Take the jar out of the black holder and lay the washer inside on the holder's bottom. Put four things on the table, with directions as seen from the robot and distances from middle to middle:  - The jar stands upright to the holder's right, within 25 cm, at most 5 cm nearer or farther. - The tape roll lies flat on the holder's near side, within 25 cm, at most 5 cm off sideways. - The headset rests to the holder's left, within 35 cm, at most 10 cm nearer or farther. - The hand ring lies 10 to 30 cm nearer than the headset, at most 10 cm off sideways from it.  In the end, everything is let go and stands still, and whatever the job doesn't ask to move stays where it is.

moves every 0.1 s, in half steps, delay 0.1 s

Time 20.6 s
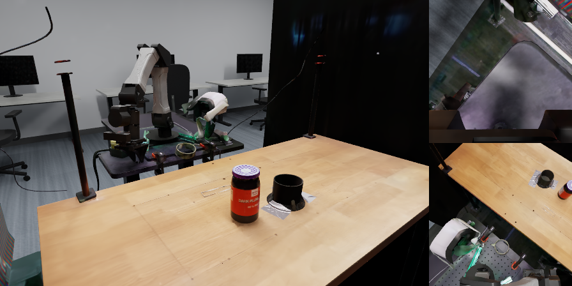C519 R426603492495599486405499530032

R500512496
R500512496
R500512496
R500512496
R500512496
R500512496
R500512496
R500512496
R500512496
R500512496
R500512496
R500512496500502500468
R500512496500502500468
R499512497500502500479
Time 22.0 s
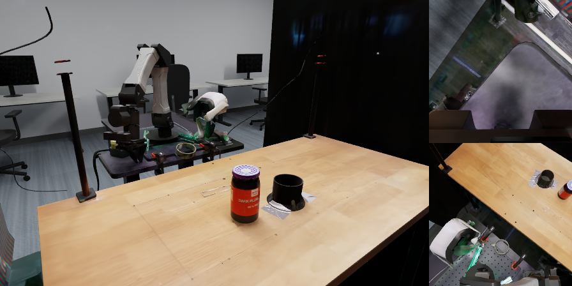C519 R426603492495599485405500530018

R500512500500502500485
R500512500500502500485
R500512500500502500485
R500512500
R500512500
R500512500
R500512500
R500512500
R500512500
R500512500
R500512500
R500512500
R500486500
R500460500
R501434494500500500490
R503406486499498502490
R510392448489490503490
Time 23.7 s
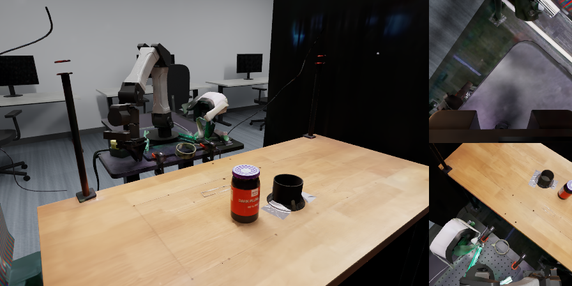C519 R426600492496599486405500530015

R520392425486484504490
R537404406485476503490
R550416398486472504490
R562434397487472502490
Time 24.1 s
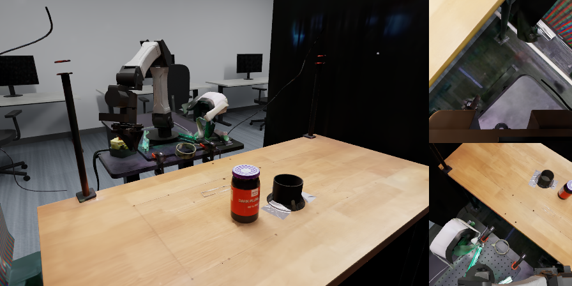C519 R428585477494596474402500522015

R569442401490472502490
R580446402486472501490
R587448401484472500490
R598458407481472501490
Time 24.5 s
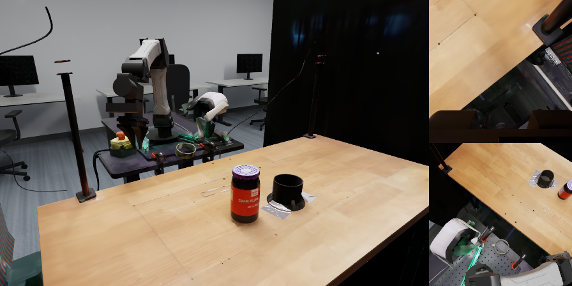C519 R438577458498593464400500506015

R606466405478472499490
R615474408474472497490
R621476406472472497490
R629474408469472495490
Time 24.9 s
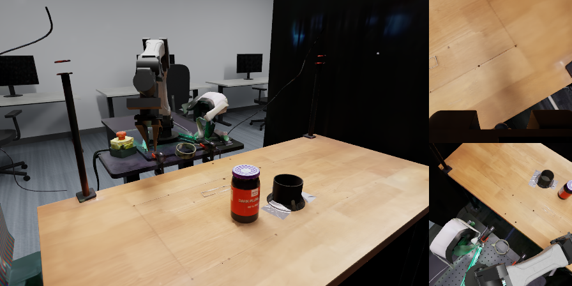C519 R454575445505590456401500489015

R635470409467472494490
R640470416466472491490
R644468423466474491490
R648470432467474489490
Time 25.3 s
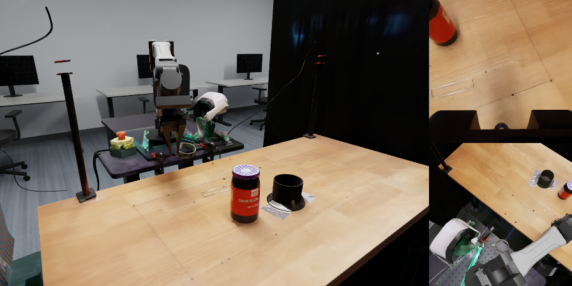C519 R474574434514584447404500474015

R651468438468474487490
R655468445470474488490
R656468450471476487490
R660468461472476485490
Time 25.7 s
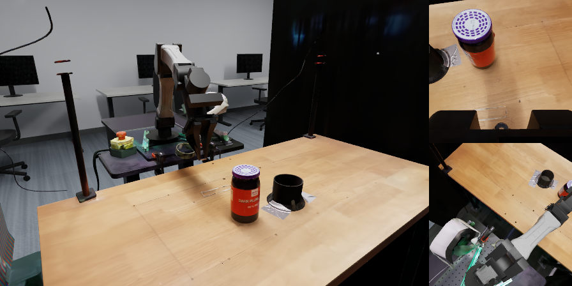C519 R496574427526576440409500460015

R659468470472476485490
R661468480475476484490
R662468485475476484490
R660472489475478482490
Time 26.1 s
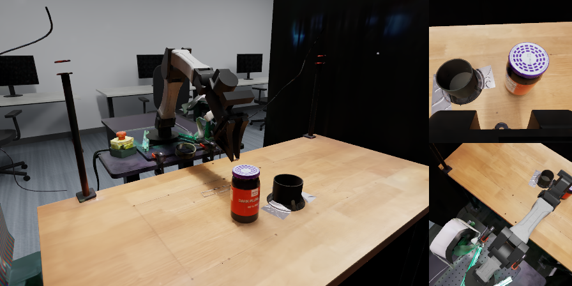C519 R519573423539567437415500447015

R657478491477478483490
R635492477483484486490
R612504465488490489490
R586520451492496494490
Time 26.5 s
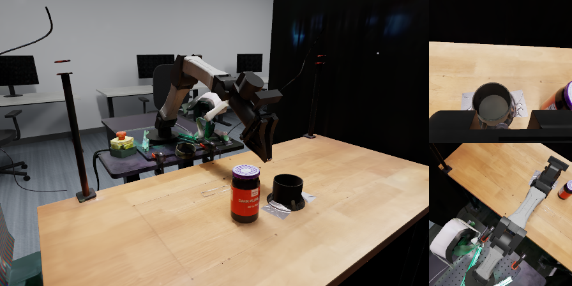C519 R541573421550558436421500438015

R567532447
R547540464
R531548485507500504490
R518552501510500507490
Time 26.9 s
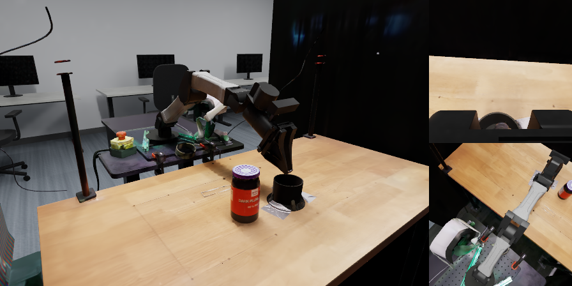C519 R551578411553552433422500437015

R516548504510500507490
R512550507510500507490
R513552505510500507490
R511540508508500506490
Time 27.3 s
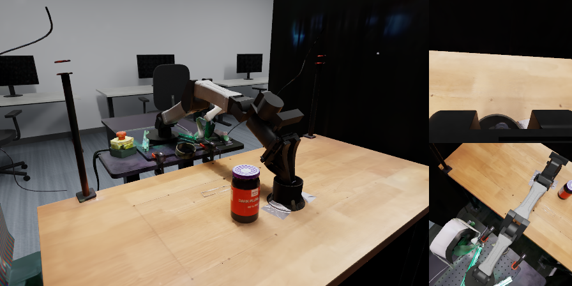C519 R553584409552554434422500437015

R507528513509500505490
R504514518509500505490
R505506516505500503490
R505508516505500503490
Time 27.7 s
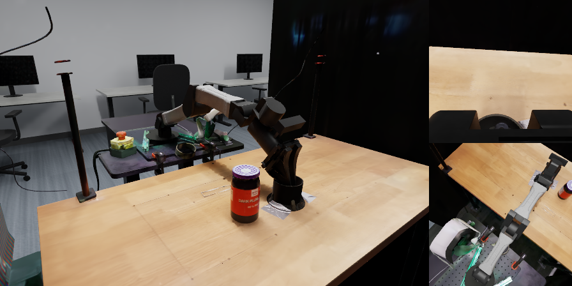C519 R554588408552555435422500437015

R505510516505500503490
R505510516505500503514
R506508514505500503510
R505506512504500502509
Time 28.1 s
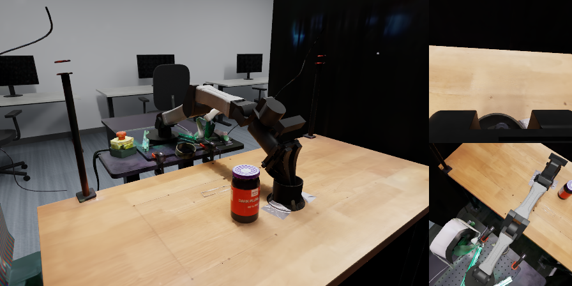C519 R554588409552556436422500437022

R497506505
R494504499
R494504499
R494504499
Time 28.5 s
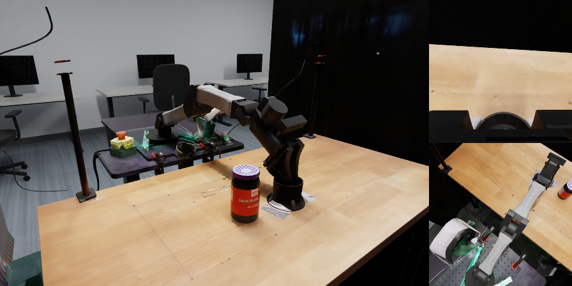C519 R555588410552557436422500437023

R494504499
R494504499
R494504499
R496504500
R496504500
R496504500
R496504500
R497504501
R499504502
R499504502
R499504502
R497504501
R497504501
R491478509500500500500
R486452517496500498500
R477430531
R472406539495498497500
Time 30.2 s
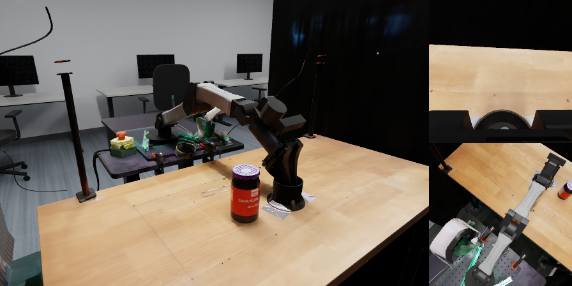C519 R553587411551557436421500438023

R455398562500496500505
R437394580504496502505
R417400592508498506506
R400418601514498512500
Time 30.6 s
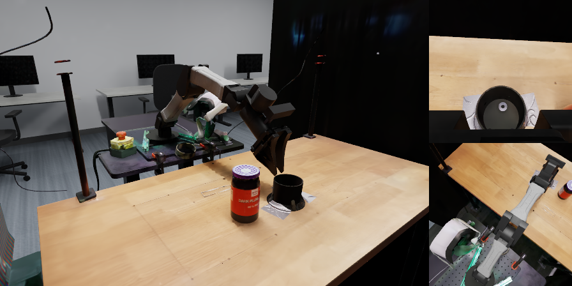C519 R544580422548564440421500438027

R397434590512500511500
R391444580511502508500
R385452575510504507500
R384456572510504507500
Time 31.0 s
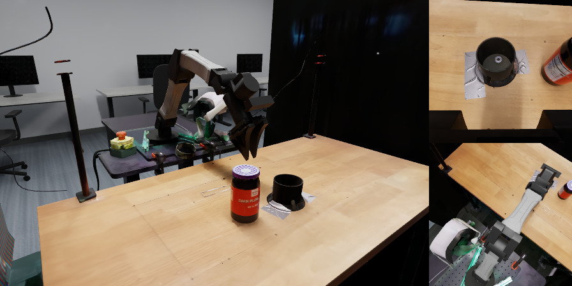C519 R526578440538578450421499439029

R391456576510504507500
R398456579511502506500
R402460586511502506500
R402466590511502506500
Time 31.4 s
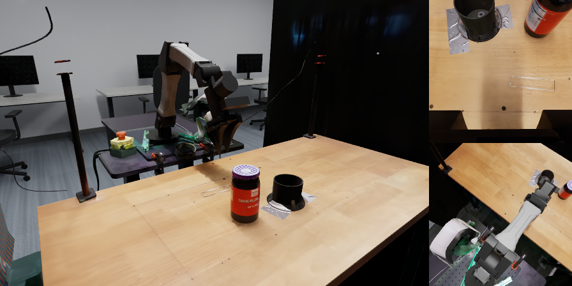C519 R506578454526587459418498443029

R404472594512502507500
R408476596513502505500
R411478598513504505500
R412482600515504506500
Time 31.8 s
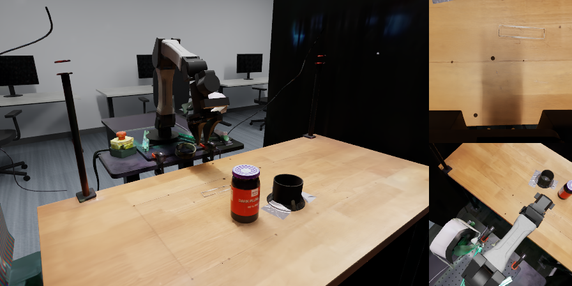C519 R488577472516594471416498446029

R417484603515504506500
R420488607516504504500
R424502607514502503500
R429516607512502502500
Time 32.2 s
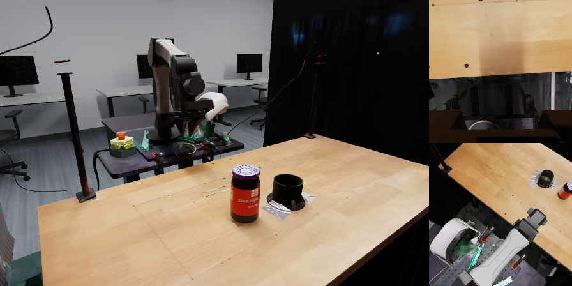C519 R473577491507599485414498449029

R449532586
R467540562497498494500
R491526520488498489500
R508510489483498486500
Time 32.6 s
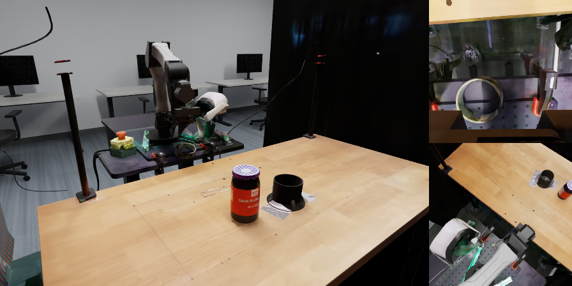C519 R461582509500600497413498451029

R521498468479498484500
R523498465479498484500
R523498465479498484500
R523498465479498484500
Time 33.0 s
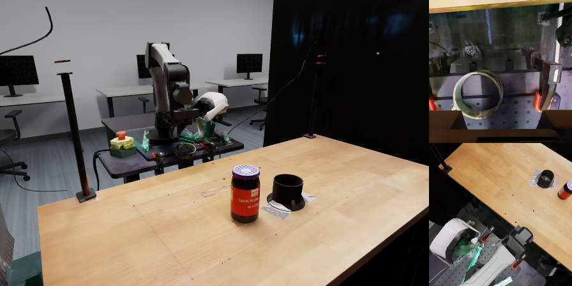C519 R460583511500600498413498451029

R521498466481498485500
R519500469483498489500
R517502477490500490500
R513502484492500494500
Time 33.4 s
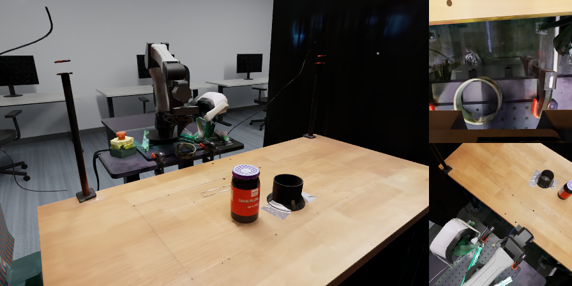C519 R461583508503600491413498450029

R509500491496500495500
R505500496
hold
hold
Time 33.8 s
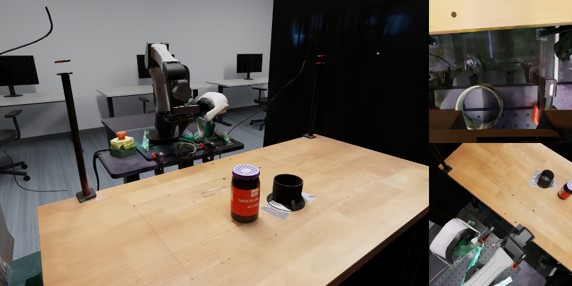C519 R463583506506599488413499450029

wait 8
R500520500500500500500
R502538496496500498500
R506554494495500497500
R509558482491500495500
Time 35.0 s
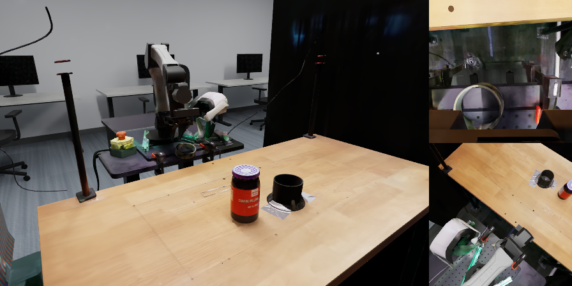C519 R462586507506599489413499450029

R513550475488502493500
R514544474489502494500
R513542475491500495500
R511542479495500497500
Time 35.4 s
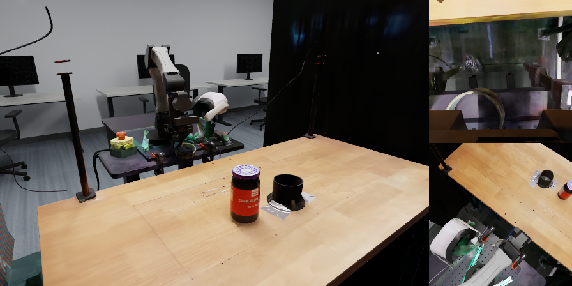C519 R462594507507599487413499450029

R509532482
R508518486
R508508486
R506506489
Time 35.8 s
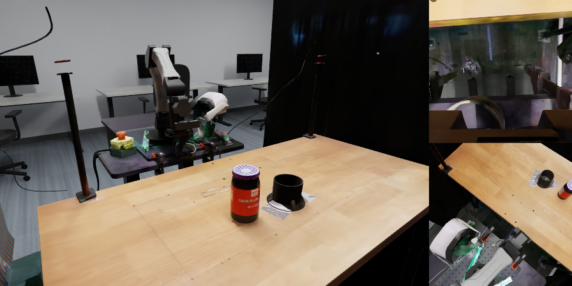C519 R462598506507599485413499450029

R506506492
R506506494
R505506496
R502504496
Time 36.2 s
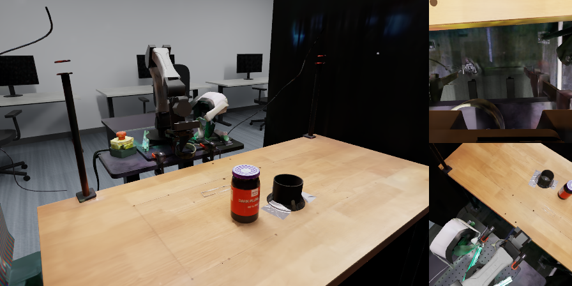C519 R463598506508599485413499450029

R501502498498502499470
R500500500500502500470
R499500502500500500483
hold
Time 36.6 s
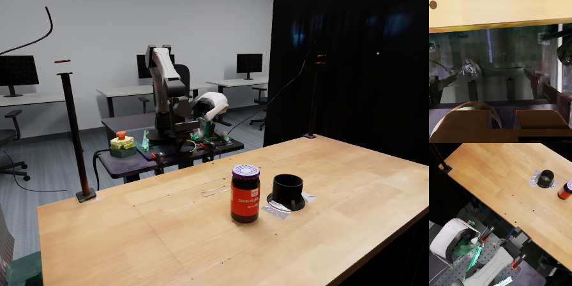C519 R463599505508598484413499450002

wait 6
R499474502
R499448502
R506424492
R514406478
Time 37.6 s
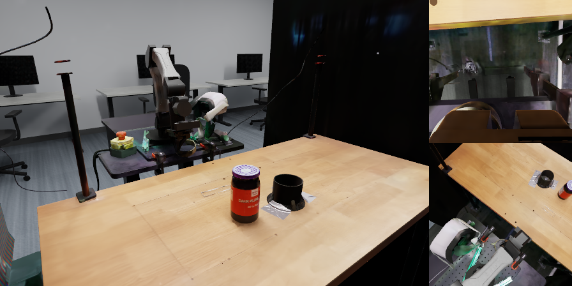C519 R463597506507599486413499450002

R534416445493498496498
R549434429495496497498
R566462411496494498498
R581478400495494497498
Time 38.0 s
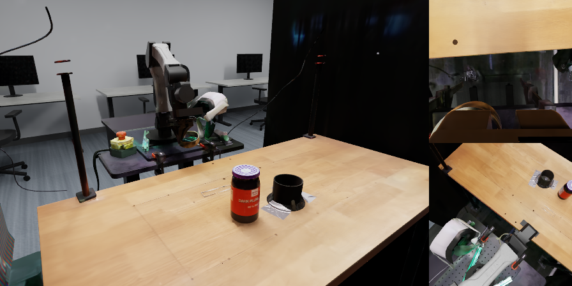C519 R468585496510598481414499450002

R589484393492494494498
R598482385487494491498
R606480378483494489498
R613480379483494489498
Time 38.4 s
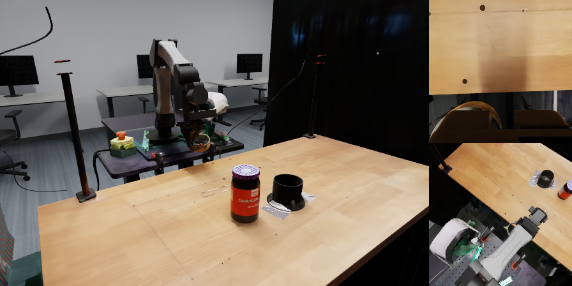C519 R478585483510598482415499447002

R616482385483494489498
R617484388485494490498
R618486395485494490498
R617486400487494491498
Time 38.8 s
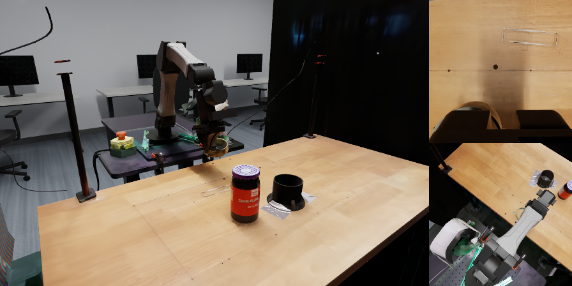C519 R497583462517595475417499444002

R614488409490494493498
R615490417491494495498
R589522444496496498498
R563556468500498500498
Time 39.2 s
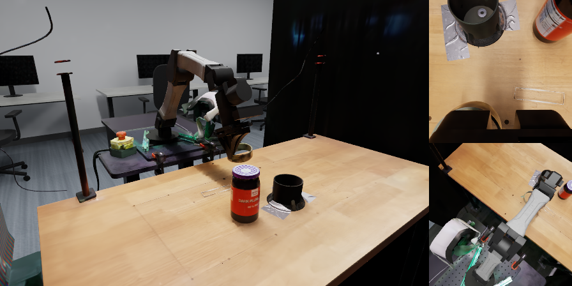C519 R514581446523592468419500441002

R527576496506500506498
R514576496
R513564493
R513556493
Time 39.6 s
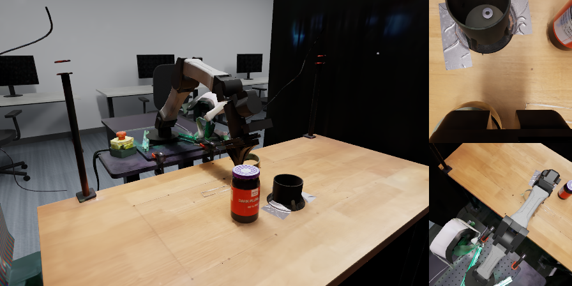C519 R520589443523593470420500440002

R515540490
R515528490
R514520491
R513516493
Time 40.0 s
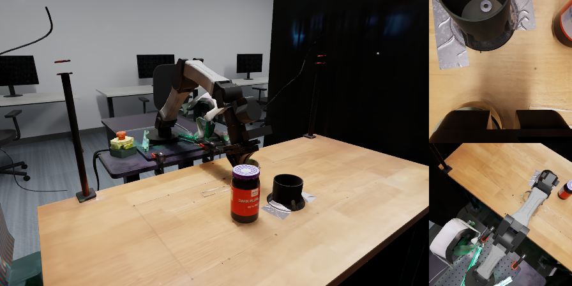C519 R521594443523592469420500440002

R508516498
R506512501
R504504502499500502529
R501498498497500501529
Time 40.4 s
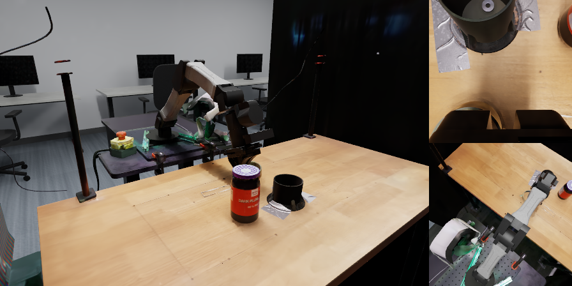C519 R522597443524592469420501440002

R499494497498500499524
R496496498
R494496499
R494496499
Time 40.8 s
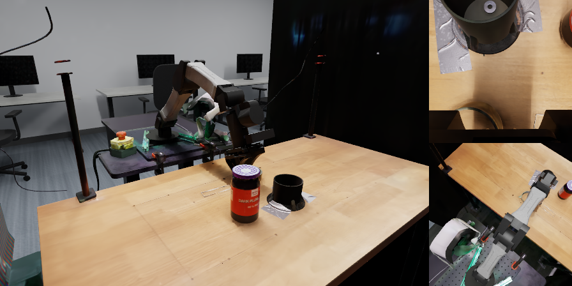C519 R523597443524592469420501440032

R494496499
R496496500
R496494498
R496494498
R497494496
R497494496
R499492497
R501492498
R501494498
R501494498
R501494498
R501494498
R501494498
R500494500
R500494500
R500468500
R500442500
R497412510498492499500
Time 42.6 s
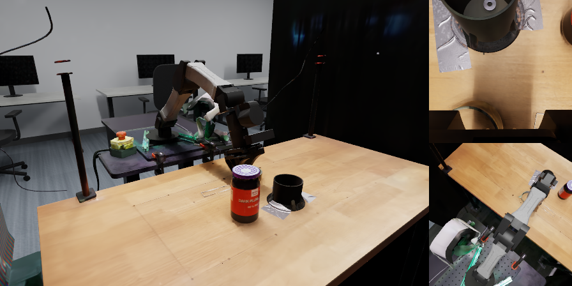C519 R522597443524592470420501440032

R495394518498486499500
R482388550502468501500
R475386575504452500500
R468390601508434498500
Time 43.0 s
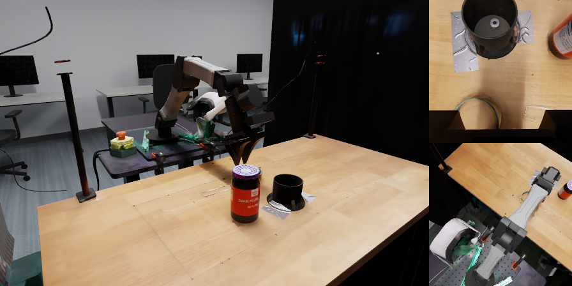C519 R522585443525591468423499437032

R467400621509424496500
R465420638512416495500
R464436644514412496500
R465450649513410493500
